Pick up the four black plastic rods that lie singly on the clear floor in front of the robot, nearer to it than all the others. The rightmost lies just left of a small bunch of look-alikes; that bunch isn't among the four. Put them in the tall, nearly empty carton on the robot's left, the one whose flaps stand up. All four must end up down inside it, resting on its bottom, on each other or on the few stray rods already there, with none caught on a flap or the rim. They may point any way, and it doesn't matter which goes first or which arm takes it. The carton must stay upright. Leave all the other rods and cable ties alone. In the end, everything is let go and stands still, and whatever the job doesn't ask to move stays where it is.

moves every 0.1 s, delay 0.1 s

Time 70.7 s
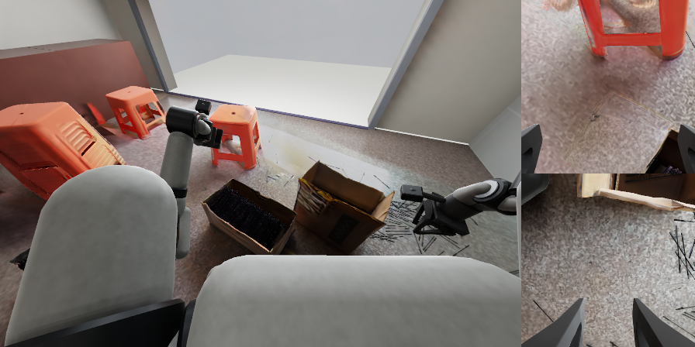C544 R612613308484599505550504586031e613503241 L446587386489566574598521496089e445588283

R513523466499498498500
R510515478
R512514479501499498500
R511519476501497498500
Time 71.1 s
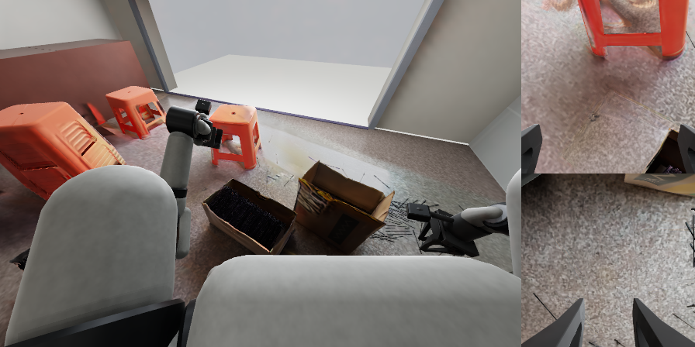C544 R614620299485599505547503588031e612502240 L446587386489566574598521496089e445588283

R514524467500498498500
R510517477
R509516478500498498500
R510520475501496498500
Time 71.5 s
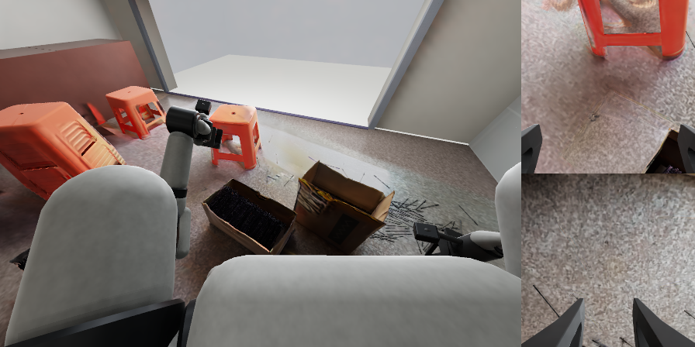C544 R618627290486599506544501590031e612503241 L446587386489566574598521496089e445588283

R511525468500497498500
R507518476
R504517481500496499500
R506520478500494499500
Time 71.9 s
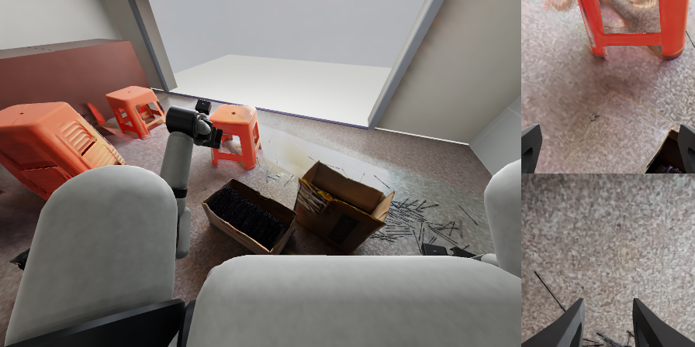C544 R622634280489599506541499591031e613506243 L446587386489566574598521496089e445588283

R510526469499494498500
R504519477499496499500
R504518480500495499500
R506520477500493499500
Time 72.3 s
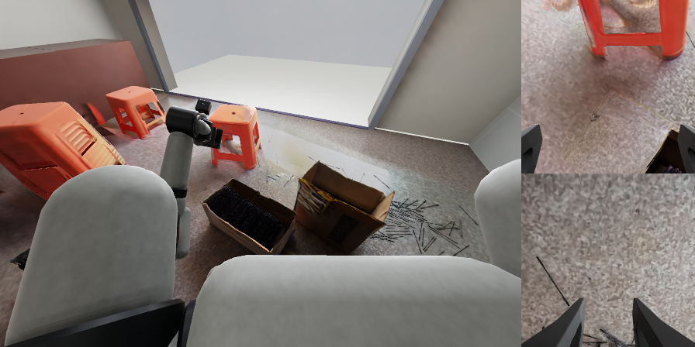C544 R626641271491599504534499594031e615510245 L446587386489566574598521496089e445588283

R510525468499492498500
R503519476499495500500
R503518480499494500500
R506521478500491499500
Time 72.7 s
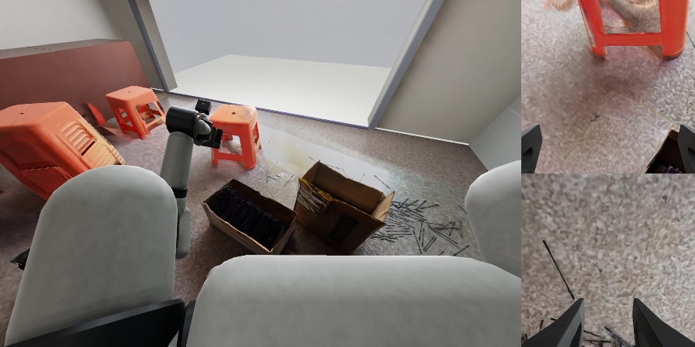C544 R629649262493600503525499597031e617516248 L446587386489566574598521496089e445588283

R510525470499490497500
R503519477499494499500
R502520479499493499500
R506523478499490498500
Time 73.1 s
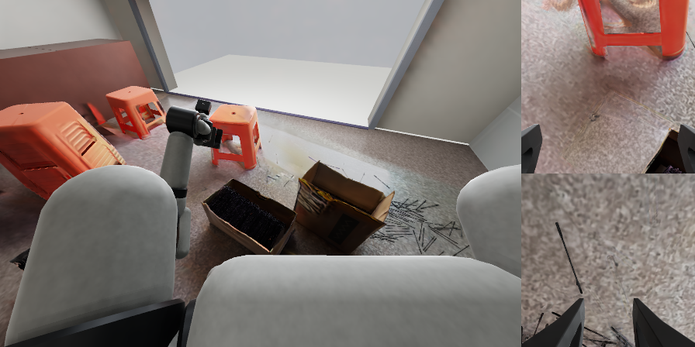C544 R633656253495600502513499599031e619524250 L446587386489566574598521496089e445588283

R508527472499489498500
R504520481500493499500
R502522485499495499500
R503524489500494499500
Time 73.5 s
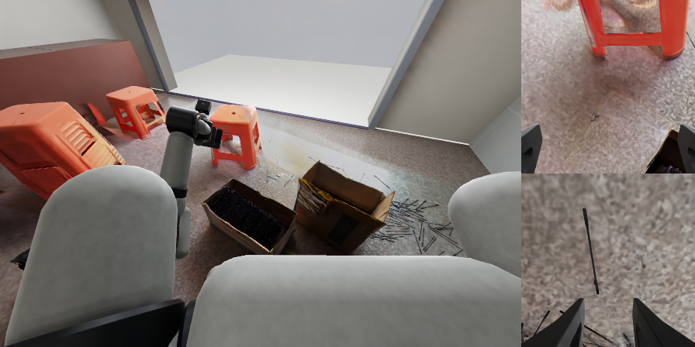C544 R635664244497600499502501600031e620533251 L446587386489566574598521496089e445588283

R503525489500494499500
R500521489500496500500
R501517493501497499500
R501511497
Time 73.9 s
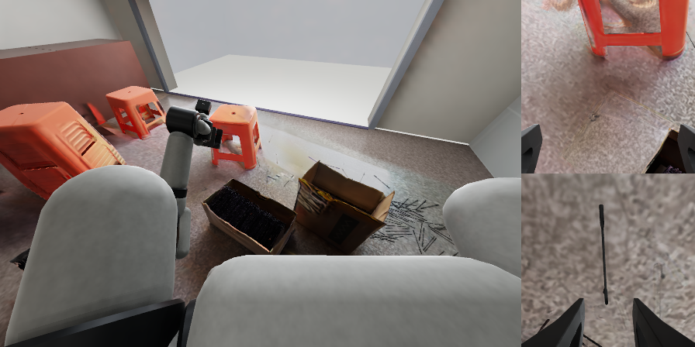C544 R637673240499600499495501600031e620542252 L446587386489566574598521496089e445588283

R499510499
R501510501
R500510501
R498509500
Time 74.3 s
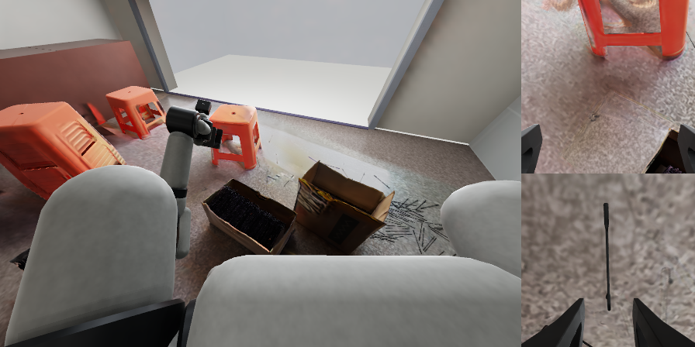C544 R638676239500600499494501600031e619546252 L446587386489566574598521496089e445588283

R499509501
R499509502501499500500
R499508501
R498505501e502504495
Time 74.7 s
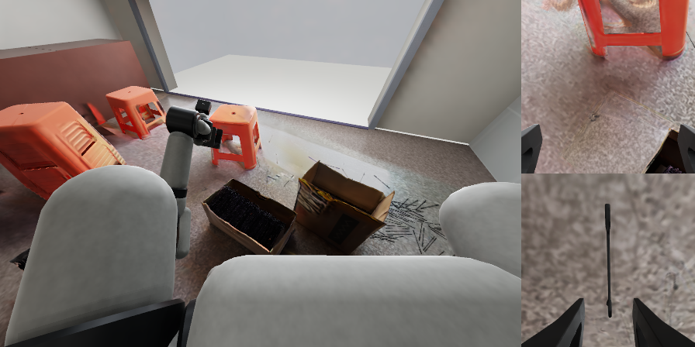C544 R638679239500600499494501600031e619549251 L446587386489566574598521496089e445588283

R500503501e502501496
R499500494
R501499491
R502499494
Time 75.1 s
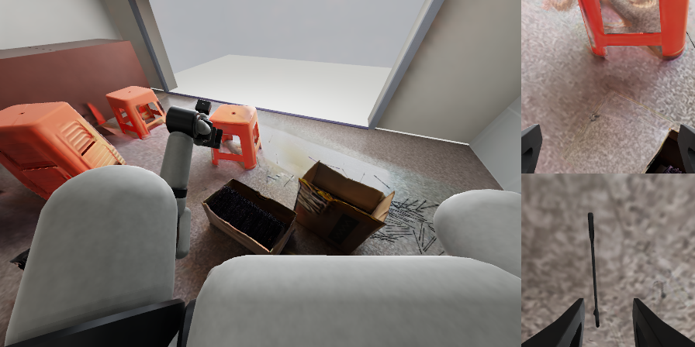C544 R637681241499600502494498600031e620550251 L446587386489566574598521496089e445588283

R501499496
R501500497
hold
hold
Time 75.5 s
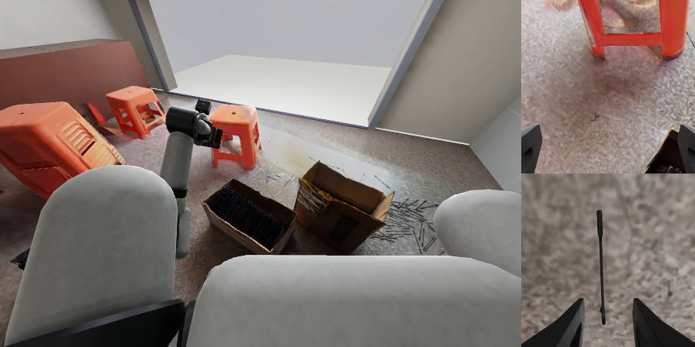C544 R637680240499600501494499600031e619550250 L446587386489566574598521496089e445588283

hold
R503515498499499500495
R507528495499498500495
R501530497500499501494
R490525499
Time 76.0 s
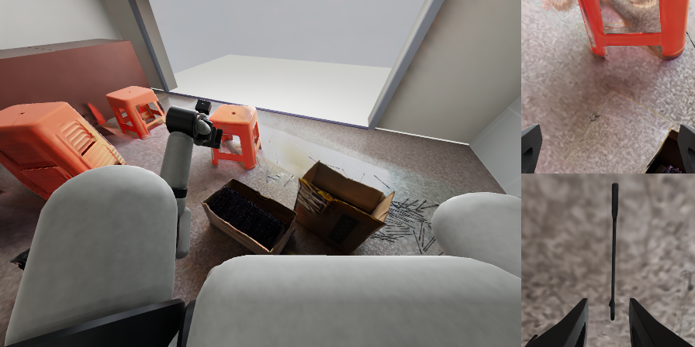C544 R642685238502600499491501600026e619555250 L446587386489566574598521496089e445588283

R492516501
R497511503
R498507502501500501495
R497506502501500501495
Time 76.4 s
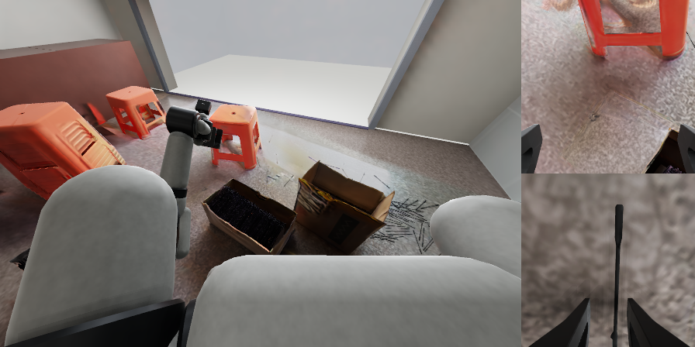C544 R640691238500600499491501600023e617561249 L446587386489566574598521496089e445588283

R496505502501501501494
R497504503501501501494
R499503503501501501494
R498503503501500501495e502501496
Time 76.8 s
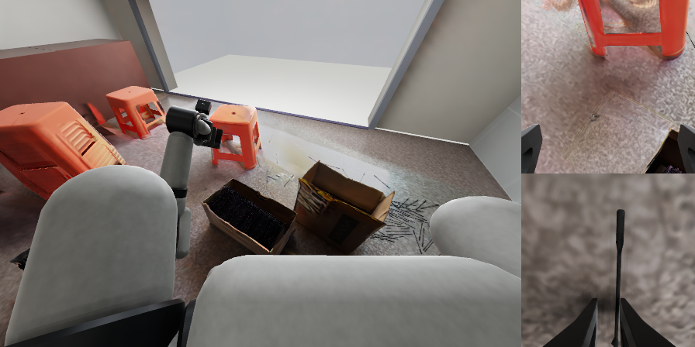C544 R640691237500600499491501600013e617562249 L446587386489566574598521496089e445588283

R498503503501500500495e502501496
R497501499500500500495
R501500498499500500495
R501501503
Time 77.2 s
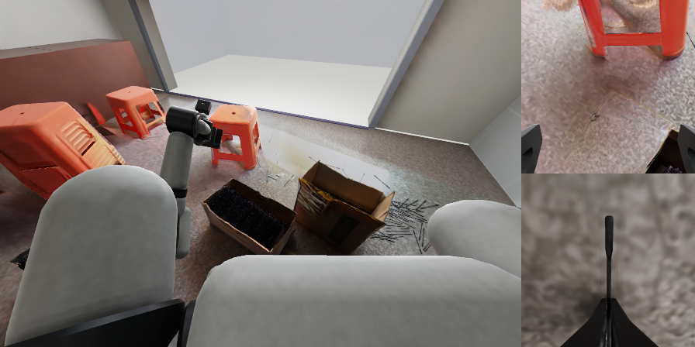C544 R638692237499600499491501600002e617563248 L446587386489566574598521496089e445588283

R501501503
R501501503
hold
R499497499500500500507
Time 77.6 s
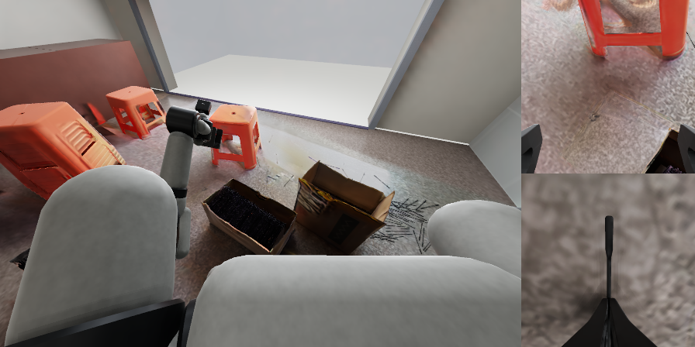C544 R640692238500600500491500600002e617562248 L446587386489566574598521496089e445588283

R499492501
R500478506500502501500
R501467510501503501500
R505466517501504500500
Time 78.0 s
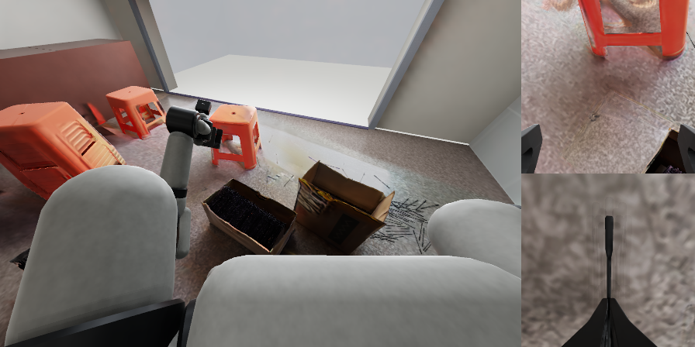C544 R637687238497600499493501600002e619557249 L446587386489566574598521496089e445588283

R505470519501505501500
R501484513
R500495504
R498501499
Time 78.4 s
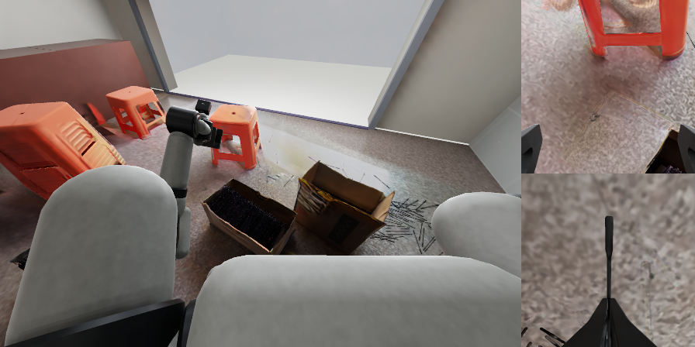C544 R640677245497600501497499600002e620546251 L446587386489566574598521496089e445588283

R497502498
R497502498
R497502498
R497502498
R498501499
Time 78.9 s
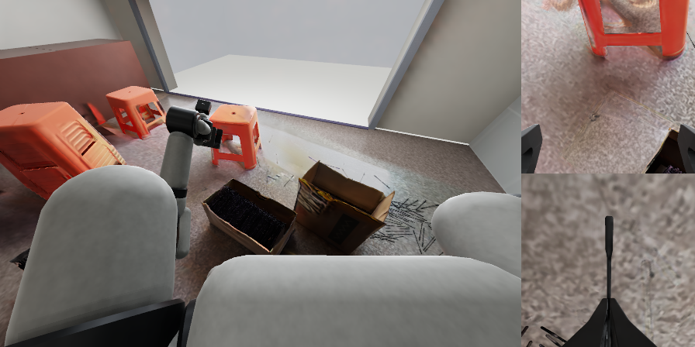C544 R640677244497600500497500600002e620546251 L446587386489566574598521496089e445588283

hold
hold
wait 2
R499491509500502501500
R498481518500505502500
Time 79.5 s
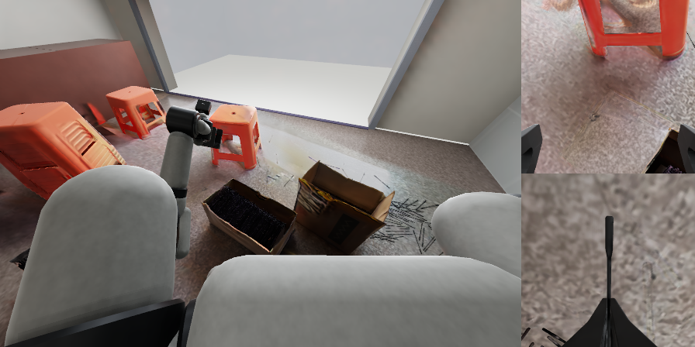C544 R639677244496600500498500600002e620545251 L446587386489566574598521496089e445588283

R499468534501508503500
R503459545502511503500
R499458549502512505500
R497460548502512505500
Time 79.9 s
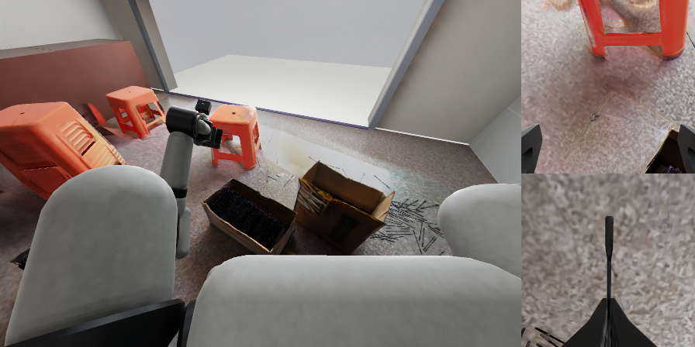C544 R635665256489599500512501599002e620534252 L446587386489566574598521496089e445588283

R494462548502513505500
R492462550503513505500
R491461551503512504500
R490461549503512504500
